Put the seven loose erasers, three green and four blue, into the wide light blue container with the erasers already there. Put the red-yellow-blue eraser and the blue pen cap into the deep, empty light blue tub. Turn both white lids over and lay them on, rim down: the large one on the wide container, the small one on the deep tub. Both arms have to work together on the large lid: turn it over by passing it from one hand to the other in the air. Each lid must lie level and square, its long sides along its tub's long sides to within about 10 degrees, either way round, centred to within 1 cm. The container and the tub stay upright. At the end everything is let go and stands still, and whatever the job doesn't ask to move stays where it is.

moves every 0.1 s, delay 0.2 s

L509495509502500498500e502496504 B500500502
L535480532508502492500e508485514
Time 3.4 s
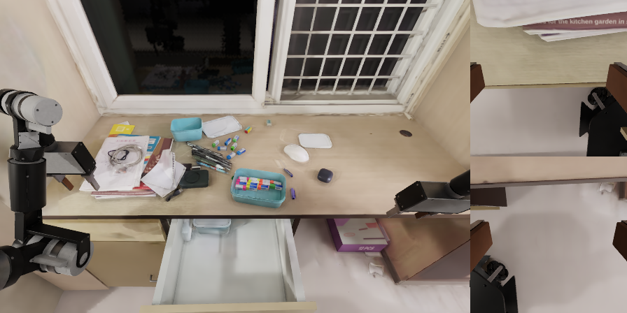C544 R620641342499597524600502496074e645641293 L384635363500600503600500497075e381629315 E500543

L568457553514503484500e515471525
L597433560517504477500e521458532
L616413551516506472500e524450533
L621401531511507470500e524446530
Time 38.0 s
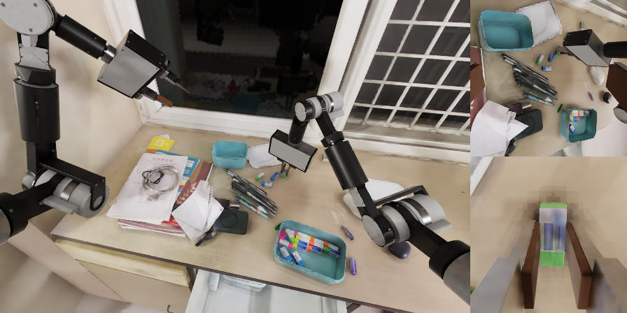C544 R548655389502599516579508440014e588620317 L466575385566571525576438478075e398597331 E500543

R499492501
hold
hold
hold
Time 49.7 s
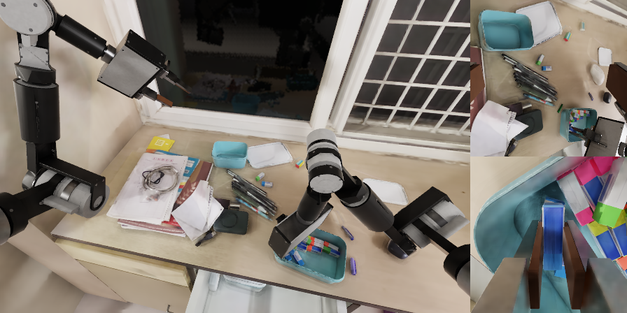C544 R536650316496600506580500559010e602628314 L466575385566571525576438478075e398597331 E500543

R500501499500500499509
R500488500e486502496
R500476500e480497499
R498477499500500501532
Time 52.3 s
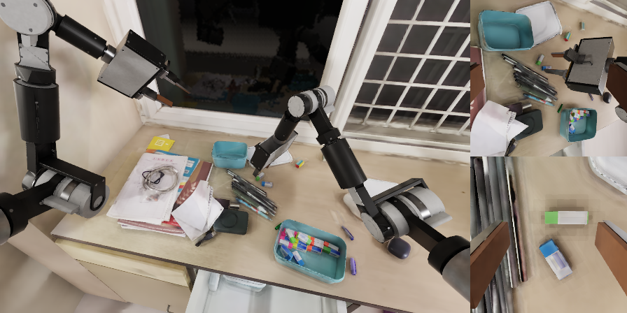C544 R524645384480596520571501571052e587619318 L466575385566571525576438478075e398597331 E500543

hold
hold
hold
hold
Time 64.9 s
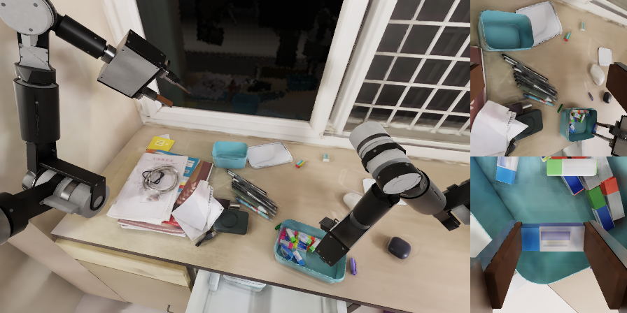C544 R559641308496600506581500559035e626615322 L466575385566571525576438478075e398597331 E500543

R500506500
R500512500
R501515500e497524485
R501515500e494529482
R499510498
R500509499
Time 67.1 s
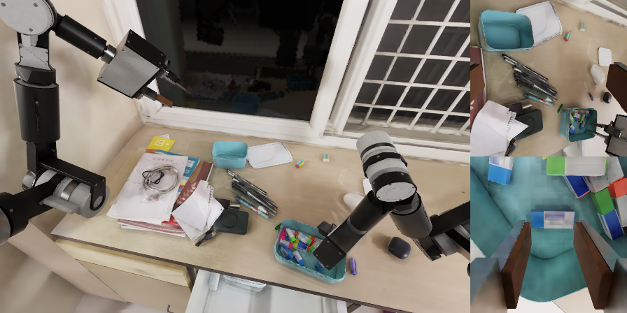C544 R559646308496600506580500560025e618630312 L466575385566571525576438478075e398597331 E500543

R500485500
R499495501
hold
hold
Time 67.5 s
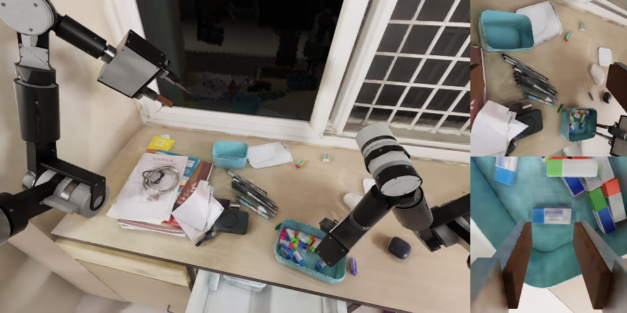C544 R559642308496600506580500560025e619626315 L466575385566571525576438478075e398597331 E500543

hold
R506501507500502500500e510500499
R523503524501508501500e535497497
R544504542502514502500e561494492
R558503550503516502500e572491485
R558500544504515501500e564490483
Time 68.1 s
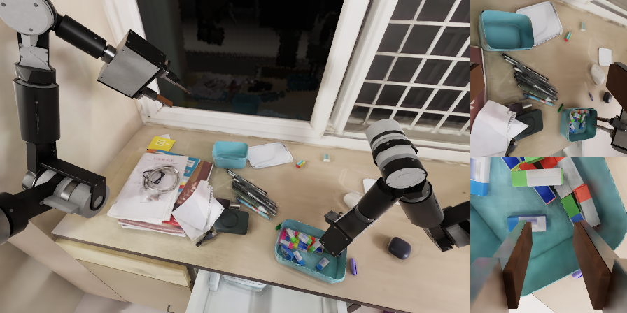C544 R566643316495600508585500553025e628625314 L466575385566571525576438478075e398597331 E500543

R542499529503510500500e543492486
R518500511501504500500e517496494
R503500502
hold
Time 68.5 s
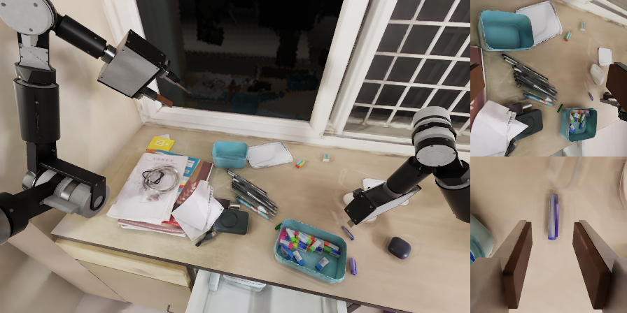C544 R585643331495599513593500537025e650622309 L466575385566571525576438478075e398597331 E500543

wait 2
R500506500
R500512500500501500500
R500514499500502500500e494518489
R500514499e491520488
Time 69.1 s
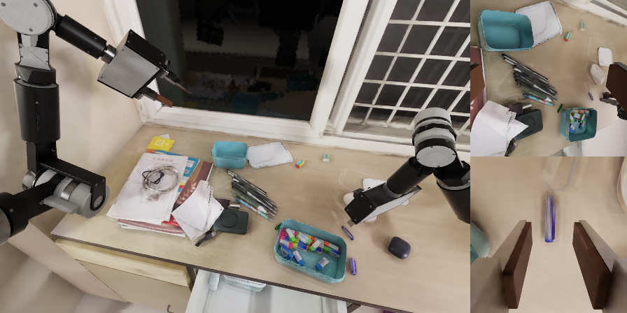C544 R586644331495599513593500537025e651623307 L466575385566571525576438478075e398597331 E500543

R499509499
R500509499500501500500
R500513500
R500514500500502500500e495514489
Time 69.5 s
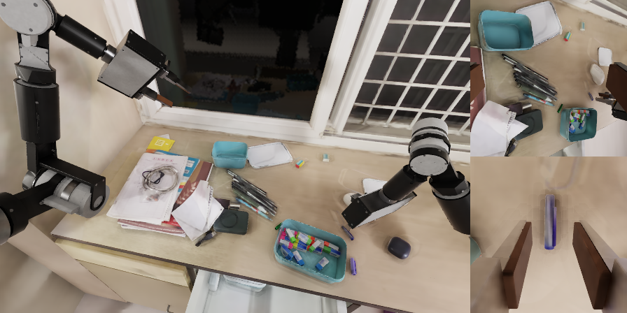C544 R586649331495599513594500535025e650629303 L466575385566571525576438478075e398597331 E500543

R500514499e494515489
R498510499
R500507499
R500508500
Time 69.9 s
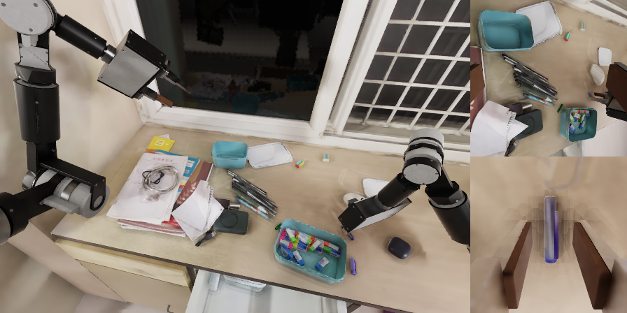C544 R585655331495599514594500533025e649633299 L466575385566571525576438478075e398597331 E500543

R500506500500500500476
R501502499500500500476
R501500500500500500494
R500500500500500499494e496503500
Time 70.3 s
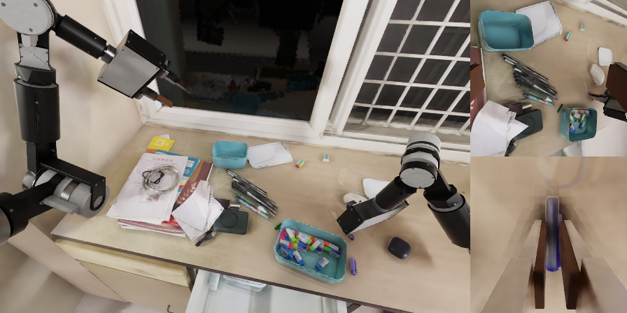C544 R585657331495599514595500533007e650634298 L466575385566571525576438478075e398597331 E500543

R500500500500500499494e495503499
R499478500
R500455500
R499470502
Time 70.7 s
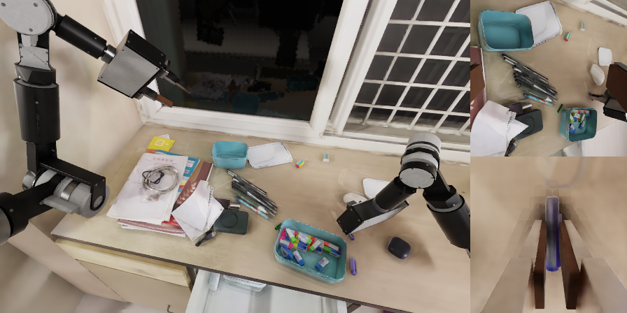C544 R586655331496599513595499533007e648634299 L466575385566571525576438478075e398597331 E500543

R499493501
hold
hold
R496499504500500501494e496501501
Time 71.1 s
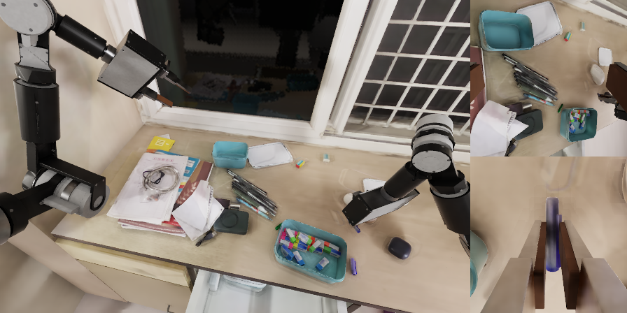C544 R585646331496599514594499533007e644630305 L466575385566571525576438478075e398597331 E500543

R484495516502499505494e489501504
R469490532504498508494e480500509
R457485545505498511494e470499513
R448480557507497513494e462498514
R443477565509496513494e455497515
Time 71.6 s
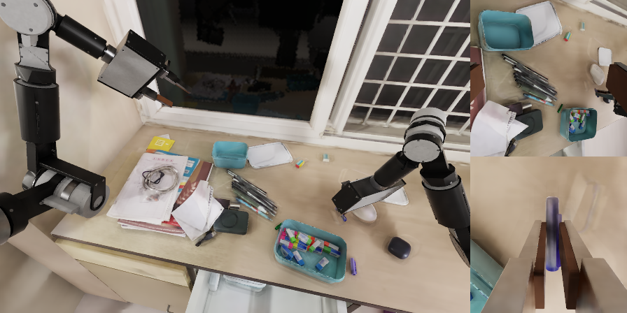C544 R576643342486597518594507535007e638630307 L466575385566571525576438478075e398597331 E500543

R440476569510495513494e450495514
R440477570510495511494e446493512
R439481570511495509494e442490511
R441487565511494506494e443489507
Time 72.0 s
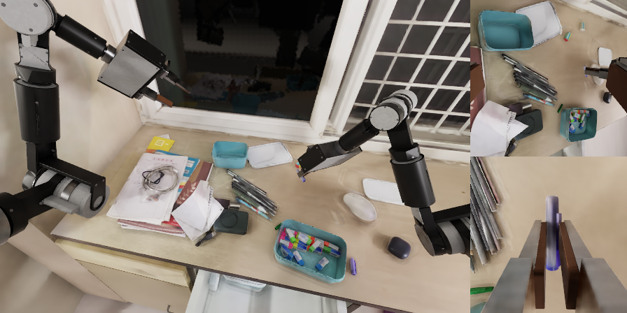C544 R550633372466589531588519543007e619628313 L466575385566571525576438478075e398597331 E500543

R442494557511493503494e442487504
R444501546510492500494e446487500
R446508537509492497494e448485498
R448512526508492496494e453486495
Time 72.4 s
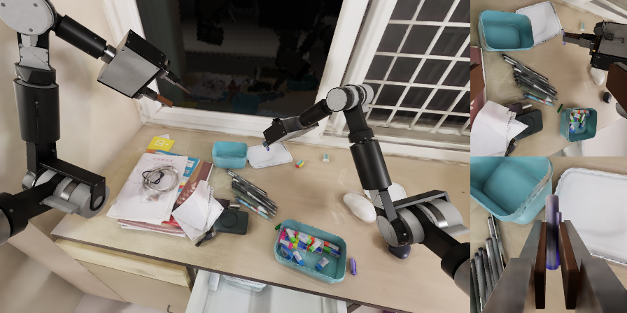C544 R526628401456579542582517554007e595623316 L466575385566571525576438478075e398597331 E500543

R453513516507492495494e460488494
R461513509506492495495e468489494
R470511504504494496495e476492494
R482507500502496497495e486495496
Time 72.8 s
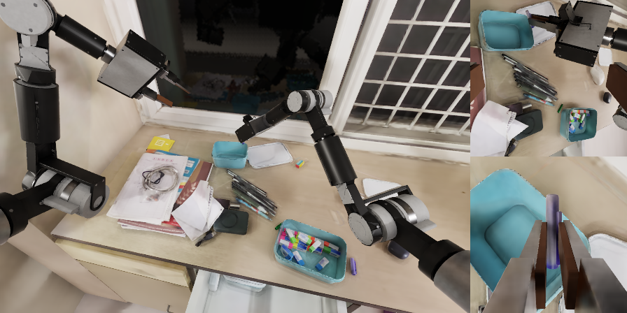C544 R505633412455576547576504565006e577617315 L466575385566571525576438478075e398597331 E500543

R492503498e494498498
R498501498
hold
hold
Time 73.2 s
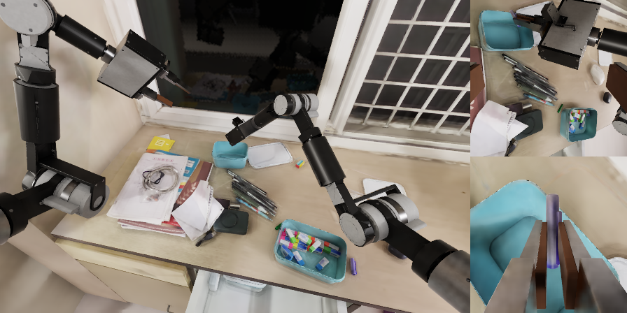C544 R499635413456576547573500569006e572615314 L466575385566571525576438478075e398597331 E500543

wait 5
R500506500
R500512500
R500515500
R501515500
R501514499
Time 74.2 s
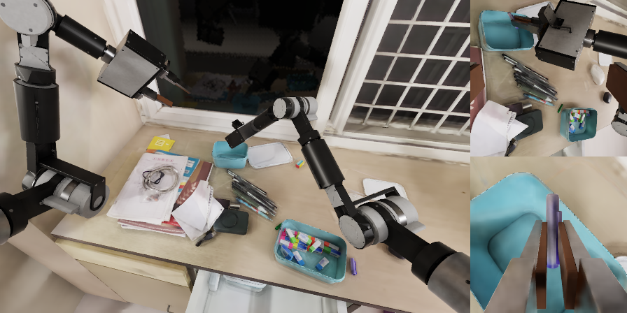C544 R499638413456576547572500569006e572616313 L466575385566571525576438478075e398597331 E500543

R500509499
R500510500
R500513500e507505500
R500514500e508506500
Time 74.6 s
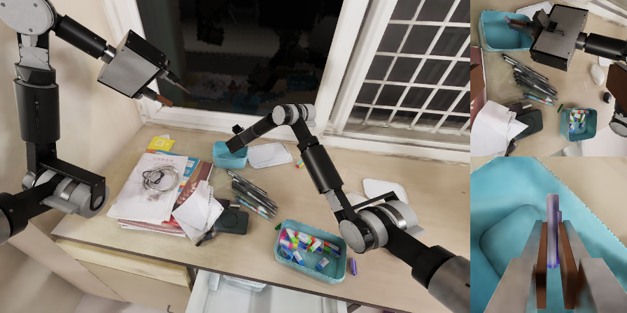C544 R499643413456576547572500569006e572619311 L466575385566571525576438478075e398597331 E500543

R502515501
R501514500
R500510499
R500508499
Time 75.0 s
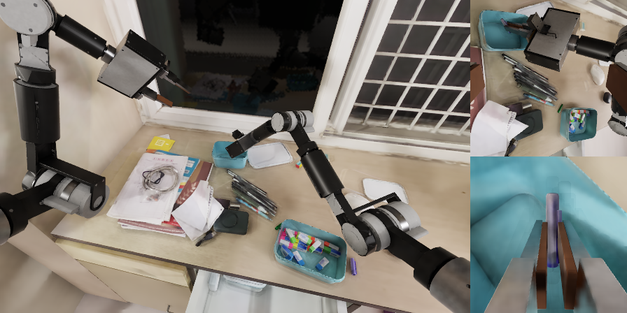C544 R499649413456576547572500569006e574621311 L466575385566571525576438478075e398597331 E500543

R500508500
R500504500500500500514
R500500500500500500512
R500480500
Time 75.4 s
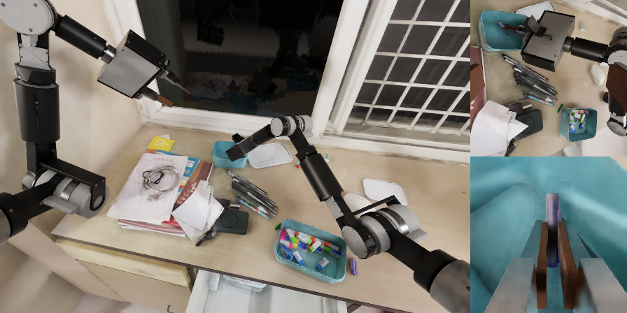C544 R499652413456576547572500569009e574622310 L466575385566571525576438478075e398597331 E500543

R500460500e503484513
R500452501500500500513e502479516
R501451502501500500513
R500471501
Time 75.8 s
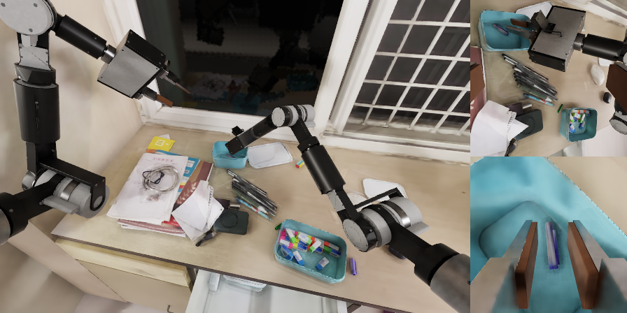C544 R499642412456577546572500569022e574618313 L466575385566571525576438478075e398597331 E500543

R500493501
hold
hold
R502501500499502500500e499499500
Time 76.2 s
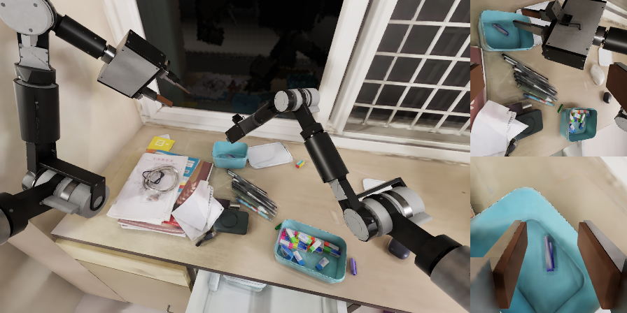C544 R499632413456576547572499569030e574613316 L466575385566571525576438478075e398597331 E500543

R508503501497506500500e499498500
R517505503494510500500e499498500
R525508505492515499500e498497500
R531509505491520499500e498498500
R539511504490524500500e498498500
